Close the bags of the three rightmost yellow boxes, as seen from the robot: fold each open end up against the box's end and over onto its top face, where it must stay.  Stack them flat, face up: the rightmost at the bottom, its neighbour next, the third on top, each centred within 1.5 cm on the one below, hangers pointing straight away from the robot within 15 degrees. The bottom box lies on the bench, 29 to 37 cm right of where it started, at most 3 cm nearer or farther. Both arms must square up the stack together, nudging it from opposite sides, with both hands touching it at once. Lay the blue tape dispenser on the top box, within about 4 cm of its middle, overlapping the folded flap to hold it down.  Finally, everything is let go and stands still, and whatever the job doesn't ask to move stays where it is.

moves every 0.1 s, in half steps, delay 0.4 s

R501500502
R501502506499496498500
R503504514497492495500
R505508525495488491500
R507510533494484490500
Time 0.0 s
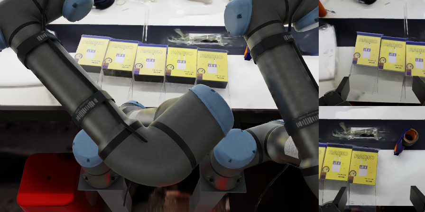C559 R569648427501589545600499499088 L430644430500587550600500501088

R509514541493480488500
R512516546492476486500
R515522551491474484500
R519528558490470485500
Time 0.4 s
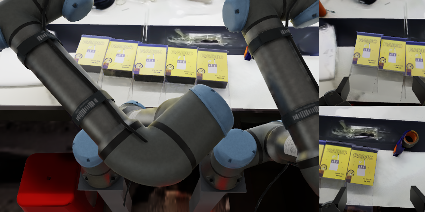C559 R570649430502590543600495505088 L430644430500587550600500501088

R523534563489466483500
R528540567487464484500
R532544569486462483500
R536552574484460484500
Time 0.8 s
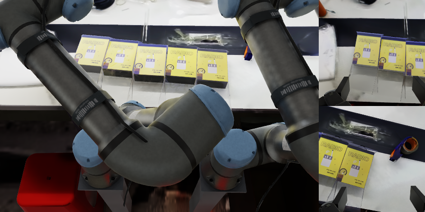C559 R572652438504592539597487521088 L430644430500587550600500501088

R541558573484458484500
R545566573485456485500
R550572573484456488500
R556580572484454488500
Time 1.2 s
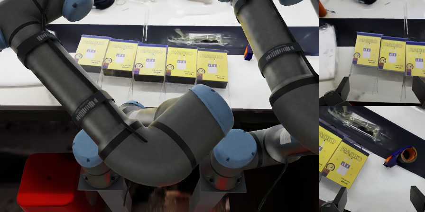C559 R577660450506595532588480544088 L430644430500587550600500501088

R560584567483456491500
R562590562484454493500
R564592558484456495500
R566598553485456494500
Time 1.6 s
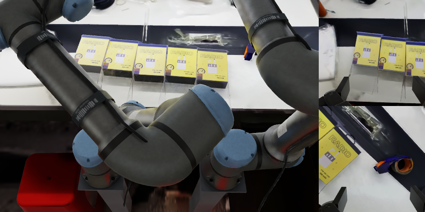C559 R586672463507597524570479568088 L430644430500587550600500501088

R567598547486458496500
R566600541487458498500
R565598535487460501500
R564596529488462500500
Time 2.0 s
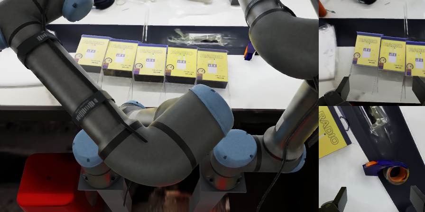C559 R597689475506599515547484587088 L430644430500587550600500501088

R560592522489464501500
R555586517492468502500
R551580513492472502500
R544572510492476502500
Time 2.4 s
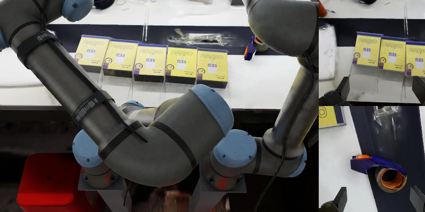C559 R609707482504600508522491597088 L430644430500587550600500501088

R538562506494478501500
R530550504495482503500
R523536504497488502500
R515522503498494501500
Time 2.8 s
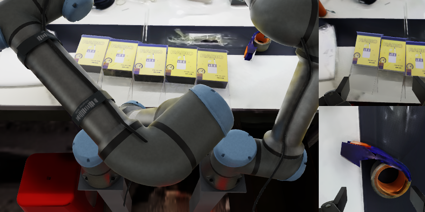C559 R618722485502600503502497600088 L430644430500587550600500501088

R507510501
R503504501
hold
hold
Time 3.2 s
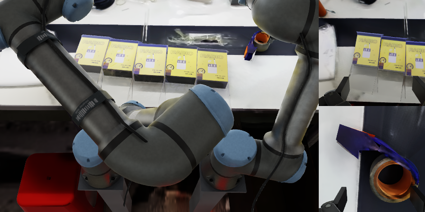C559 R623730485500600500492500600088 L430644430500587550600500501088

hold
L501502502
L501504506
L502510512499496498500
L503518519498494497500
L507526526497492495500
L511530533497492495500
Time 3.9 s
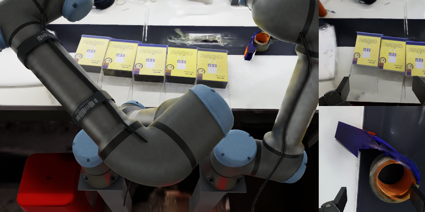C559 R624731486500600500491500600088 L430644430500587550600500501088

L515536540496492493500
L521542546498490492500
L527548549498488492500
L536552553498486492500
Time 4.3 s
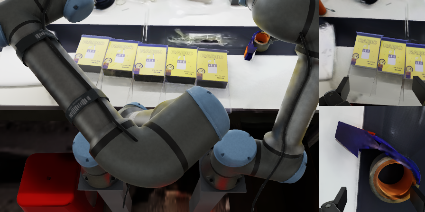C559 R624731486500600500491500600088 L431647434499587549600498504088

L544556555497484490500
L554562557497484490500
L565568555499482489500
L576572554499482489500
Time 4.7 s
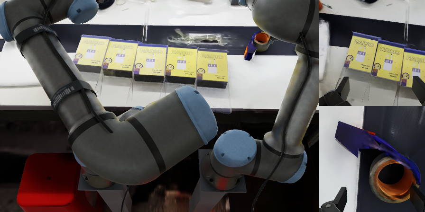C559 R624731486500600500491500600088 L435654442500588548599494511088

L586576553500480488500
L598580549500480488500
L607584541503480489500
L616586532502478487500
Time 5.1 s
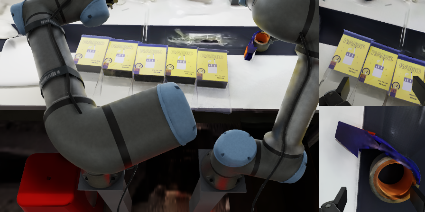C559 R624731486500600500491500600088 L446665452500588547597488522088

L624586521504478486500
L629586511503478485500
L634586499506478485500
L636586486506478483500
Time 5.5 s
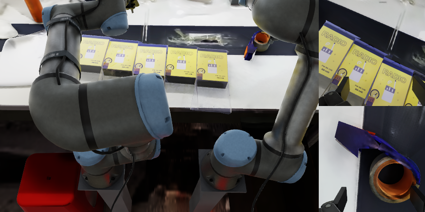C559 R624731486500600500491500600088 L464679460500587549592481534088

L639586473508478482500
L636584461507480480500
L634582449507480480500
L627578436506480478500
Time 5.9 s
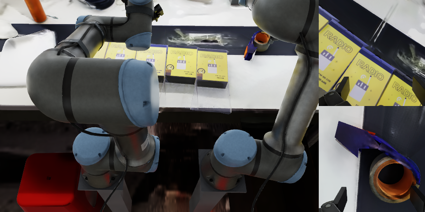C559 R624731486500600500491500600088 L487694462502586552584471545088

L620574427506480478500
L613570419505482476500
L603566413507484476500
L594562409507484476500
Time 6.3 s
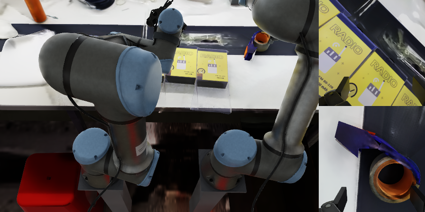C559 R624731486500600500491500600088 L512708455505582557573458554088

L583558406505484476500
L574552406503486476500
L563546408503488476500
L553542411504488477500
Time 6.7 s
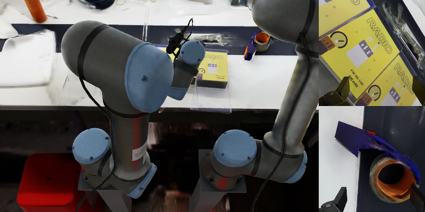C559 R624731486500600500491500600088 L533720440511578561559445559088

L544538414502488478500
L534532422501490481500
L526528428499492482500
L522524437500494484500
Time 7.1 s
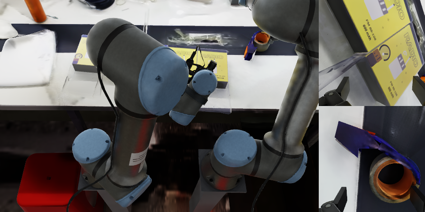C559 R624731486500600500491500600088 L546729423517574565544436562088

L517520447499494487500
L512516456500496488500
L508512468501498493500
L503510480
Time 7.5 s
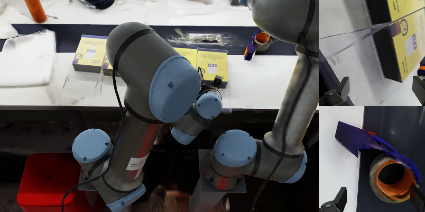C559 R624731486500600500491500600088 L552734409522571566532430564088

L501506493
L499504498
hold
hold
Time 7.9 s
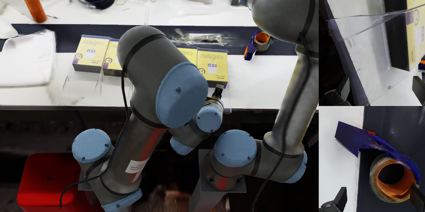C559 R624731486500600500491500600088 L555736402526569567526428564088

hold
R499502498500500500460 L498510501
R501504497500500500460 L497518499
R501506497500500500460 L496524500
R501504497500500500473 L496524500
R499506498500498500488 L497524504
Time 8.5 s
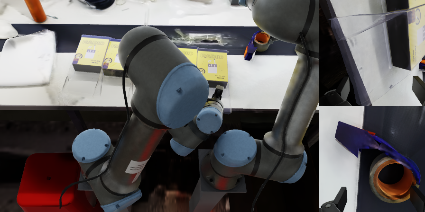C559 R624731486500600500491500600088 L555737401526569567526428564088

R499506498 L499522507
R499504498 L501516511
R499506498 L502510515
R499506498 L504504523
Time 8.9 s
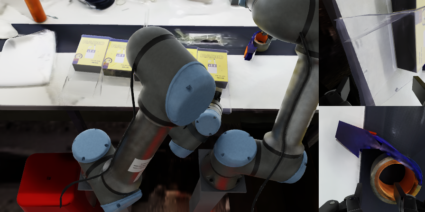C559 R624732485500600500491500600046 L554740401526569567526428564088

R499506498 L504502528
R501504497 L504496532
R501504497 L503492530
L503490530
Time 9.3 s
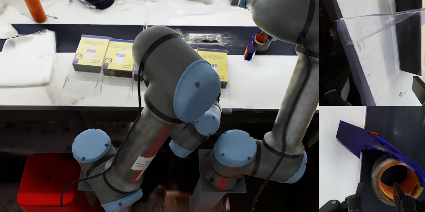C559 R624733485500600500491500600045 L554743403526569567526428564088

R499504498 L505480525
R499504498 L504470520
R499504498 L504466516
R499504498 L503466517
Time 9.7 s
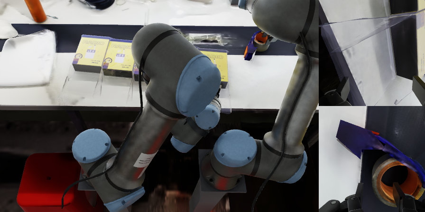C559 R624734484500600500491500600045 L555743408526570567526428565088

R500504500 L502466520501498497500
R500504500 L502466520499496498500
R500510500 L503468521499494498500
R500516500 L503468521500494500500
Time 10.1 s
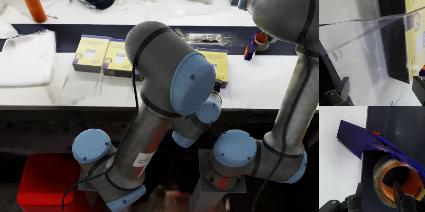C559 R624735484500600500491500600045 L555739412525570567526428565088

R500522500 L501468522502494499500
R500520500 L502470524502494499500
R500520500 L501472527501494497500
R500520500 L501474527501494497500
